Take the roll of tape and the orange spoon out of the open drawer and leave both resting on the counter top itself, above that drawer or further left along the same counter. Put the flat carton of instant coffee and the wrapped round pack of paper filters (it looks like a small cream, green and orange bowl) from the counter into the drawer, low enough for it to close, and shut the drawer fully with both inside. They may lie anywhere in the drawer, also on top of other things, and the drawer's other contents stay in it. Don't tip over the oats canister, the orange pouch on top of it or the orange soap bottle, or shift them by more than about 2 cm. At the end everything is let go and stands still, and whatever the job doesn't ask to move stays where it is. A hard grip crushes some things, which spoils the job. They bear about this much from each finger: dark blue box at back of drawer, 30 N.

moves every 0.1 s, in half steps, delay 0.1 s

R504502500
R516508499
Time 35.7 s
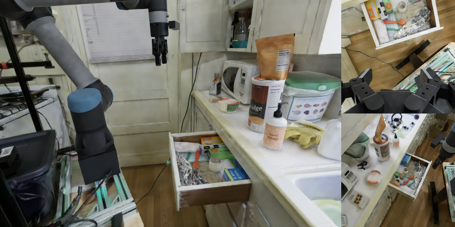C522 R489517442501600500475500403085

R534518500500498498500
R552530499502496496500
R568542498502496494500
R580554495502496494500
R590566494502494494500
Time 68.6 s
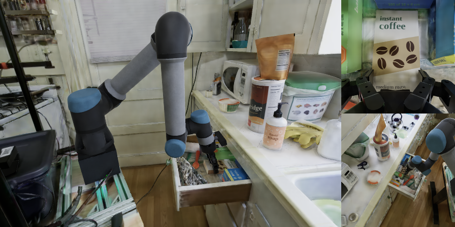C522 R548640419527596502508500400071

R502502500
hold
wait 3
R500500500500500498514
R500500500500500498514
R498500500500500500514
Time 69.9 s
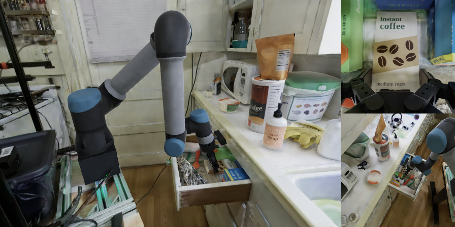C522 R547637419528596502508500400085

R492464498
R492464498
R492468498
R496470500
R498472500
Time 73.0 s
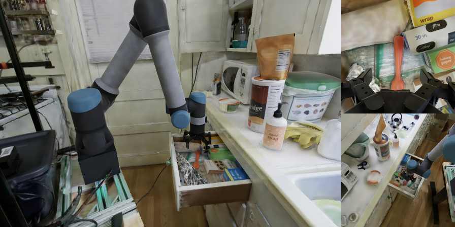C522 R530628441500600500597500477085

R504502498498502500461
R506506496498502500461
R506516496500502500462
R502522498500500500478
R500524500500500500494
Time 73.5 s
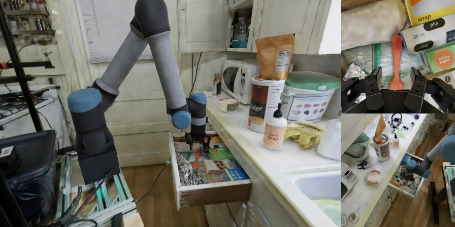C522 R531630441500600500597500476046

R500522500
R498522500
R498520500
R498518500
R500516500
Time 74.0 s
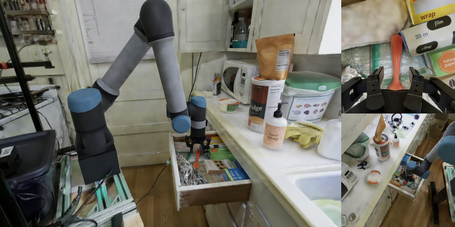C522 R531634441500600500597499476046

R500516500
R500516500
R498514500
R498512500
R498512500
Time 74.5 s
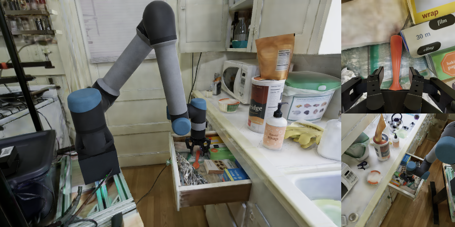C522 R531636441501600500597499476046

R498512500
R500510500
R500510500
R500510500
R498510500
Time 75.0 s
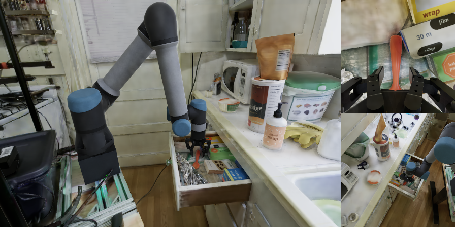C522 R531638441500600500597499476046

R498510500
R498510500
R498510500
R498510500
R498510500
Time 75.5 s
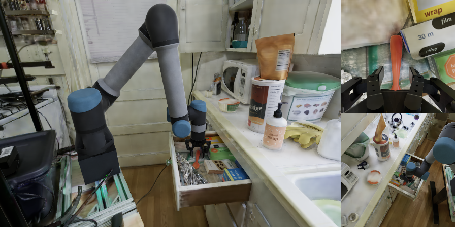C522 R531639441500600500597499476046

R500510500
R500508500
R500506500
R498504500
R498504500
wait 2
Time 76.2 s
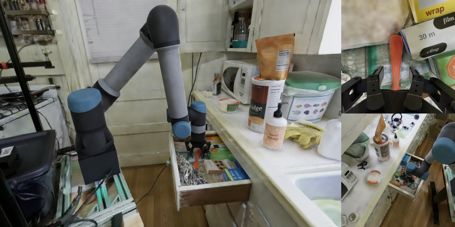C522 R531640441500600500597500476046

hold
hold
R500500500500500500460
R500500500500500500460
R500500500500500500460
R500500500500500500471
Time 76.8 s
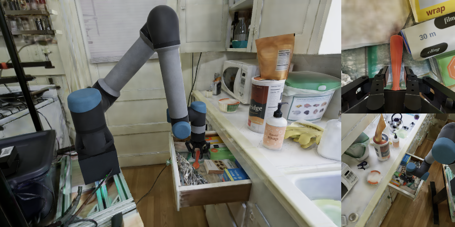C522 R531640441500600500597500476016

R500500500500500500484
R500500500500500500483
R500500500500500500483
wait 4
R500488500
R500476500
R500466500
R500466500
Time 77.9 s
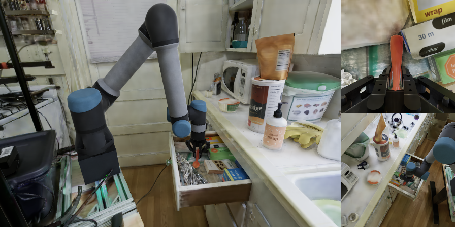C522 R531637441500600500597500476017

R500464500
R500464500
R500464500
R500464500
R498474500
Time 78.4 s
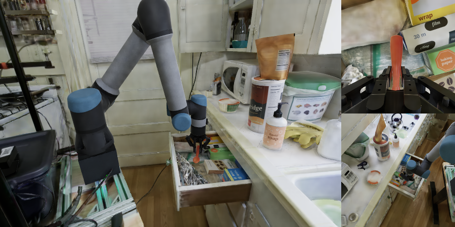C522 R531630441500600500597500476017

R498478500
R498482500
R500486500
R498492500
hold
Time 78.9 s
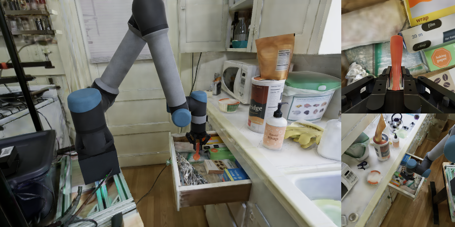C522 R531627441500600500597500476017

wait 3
R505490512
R521472541500502500490
R537442586500504500490
R546408631
R538378664500506500490
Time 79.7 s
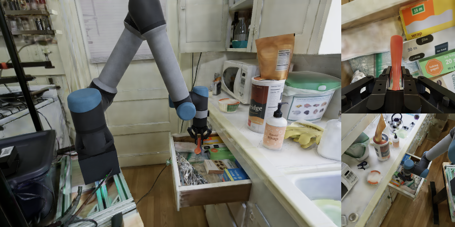C522 R535618453500600500597500474017

R521354683
R499346682500506500490
R480348670500504498490
R472372636
R475412588502502498490
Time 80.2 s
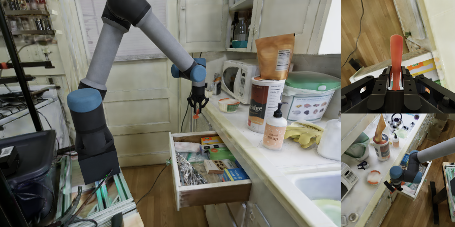C522 R535586492500600499596500471017

R488460539
R499488510
hold
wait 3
R510498505
R531498518
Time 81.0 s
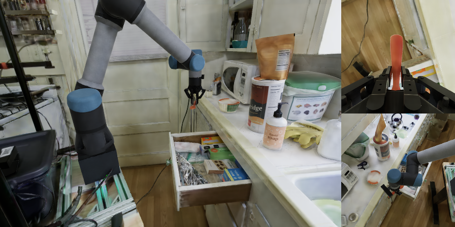C522 R534581497500600500595500470017

R562498538500502500490
R592502558
R611506575
R619514583498502502490
R622518589
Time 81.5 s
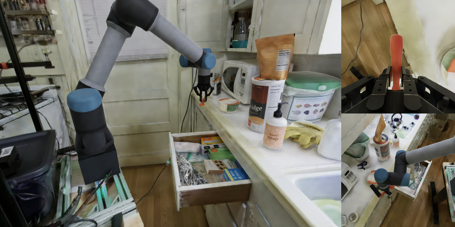C522 R554580510500600500595500469017

R615526585
R603528582500502500490
R586530571
R568530560
R547528545500502502490
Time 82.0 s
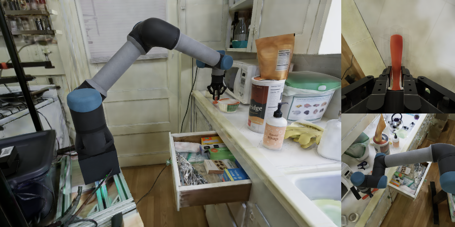C522 R577585527500600500595500468017

R528522528
R511514513
R500510504
R496508500
R498506500
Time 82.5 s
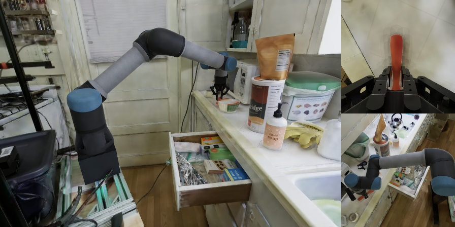C522 R581587531500600500594500467017

R498506500
hold
hold
R500504500
R500506500
R500506500
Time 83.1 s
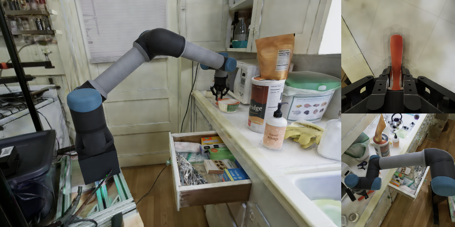C522 R581588531500600500594500467017

R500506500
R500506500
R500508500
R500508500
R498508500
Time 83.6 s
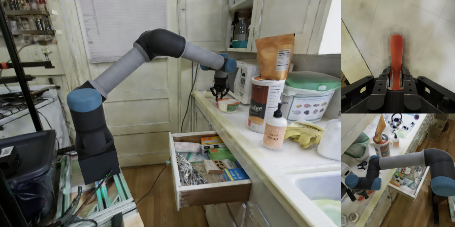C522 R581589531500600500594500467017

R498508500
R498508498
R500506500
R500506500
R502504500
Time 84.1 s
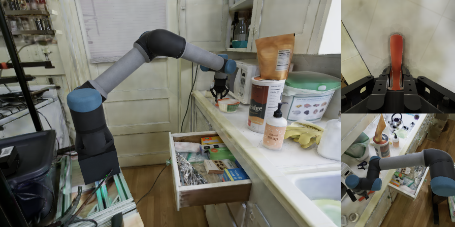C522 R581591531499600500594501467017

hold
hold
hold
hold
R500500500500500500528
R500500500500500500528
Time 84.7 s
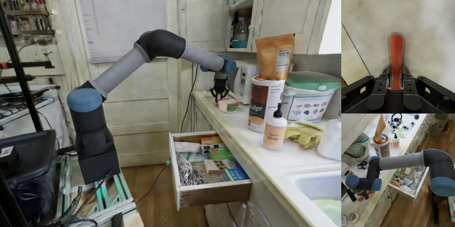C522 R581591531499600500594501467017

R500500500500500500528
R500500500500500500518
R500488500500500500505
R500476500
R500464500
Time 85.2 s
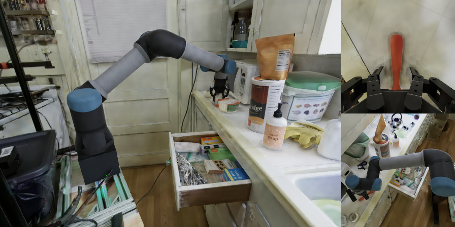C522 R580590531499600500594501467045

R502460500
R502458500
R502456500
R502454500
R502454500
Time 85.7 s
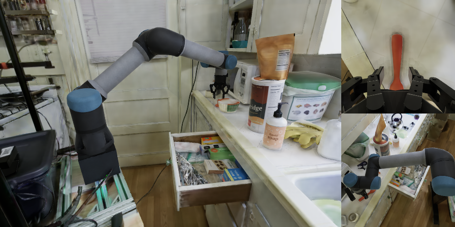C522 R580583531499600500594501467045

R502464500
R502464500
R502460500
R502452500
R502452500
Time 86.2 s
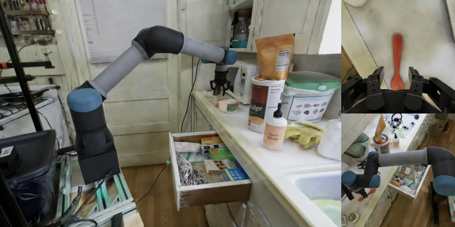C522 R580577531499600500594501467045

R502462500
R502474500
R502484500
R500486500
R500486500
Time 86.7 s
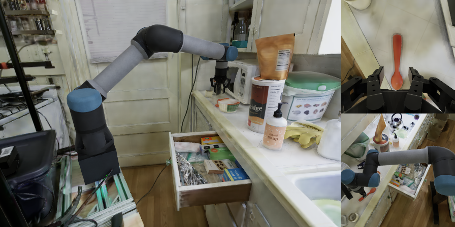C522 R581573531499600500594501467045

R500490500
hold
hold
R500500494498504498500
R499502476492516493500
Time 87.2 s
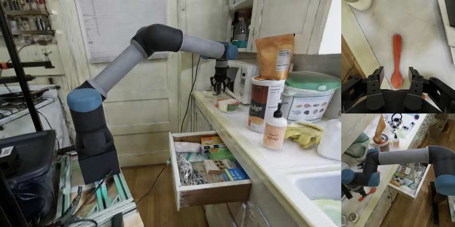C522 R581572531500600500594500467045

R493504452485530485500
R488506431479544477500
R481502419478550473500
R477500413480554471500
R475496417482550471500
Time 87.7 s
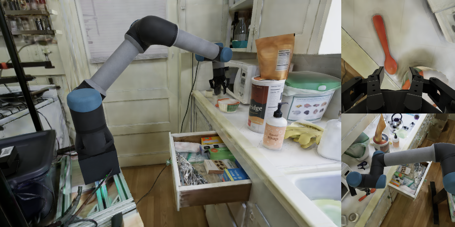C522 R578573516514598483577479440045

R478496431486540473500
R483498455491526481500
R489500481497512490500
R496500496
hold
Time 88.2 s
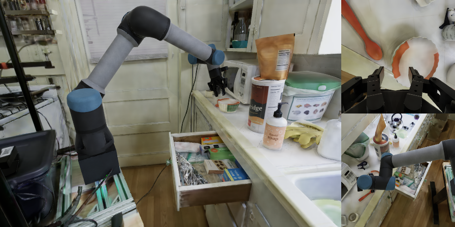C522 R575572506522594474560466428045

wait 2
R500512498
R504520496
R506524494
R506526494
R504526494
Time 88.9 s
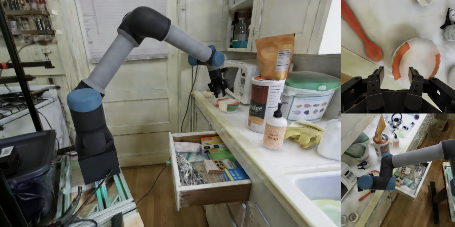C522 R576574506523594474560466428045

R504526494
R504524492
R504524492
R504524494
R502522494
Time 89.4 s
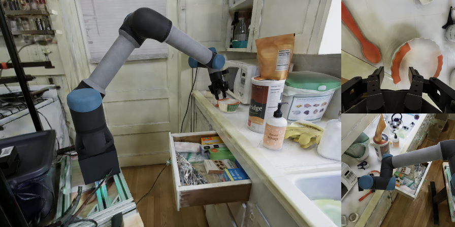C522 R577577505523594474560466428045

R502522494
R502520494
R502520496
R502518496
R502518496
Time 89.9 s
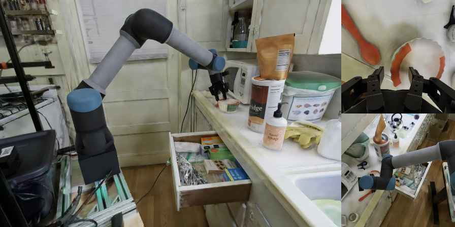C522 R577579504523594474560466428045

R502516496
R502516496
R502516496
R502516494
R500516496
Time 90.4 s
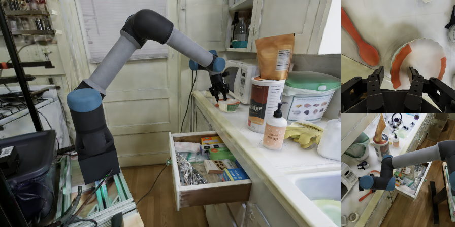C522 R578580504523594474560466428045

R500516496
R500518496
R500518496
R500518496
R502516496
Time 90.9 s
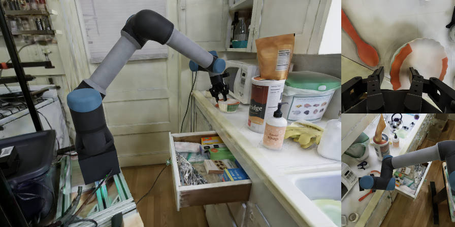C522 R578582503523594474560466428045

R502514496
R500512496
R500510498
R500510498
R500508498
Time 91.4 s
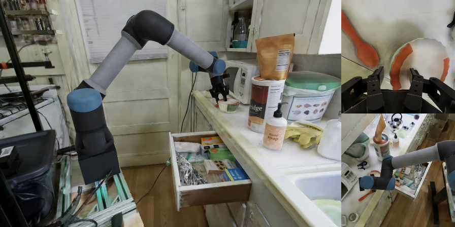C522 R578583503522594474560466428045

hold
hold
hold
hold
R500500500500500502460
R500500500500500502460
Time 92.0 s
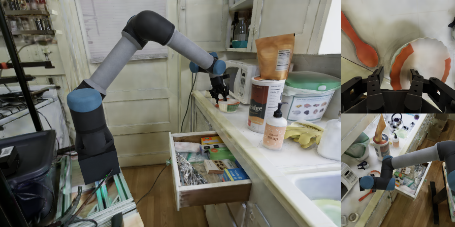C522 R578584503522594474560466428043

R500500500500500500460
R500498500500500500472
R500498500500500500487
R500498502500500500491
R500498502500500500491
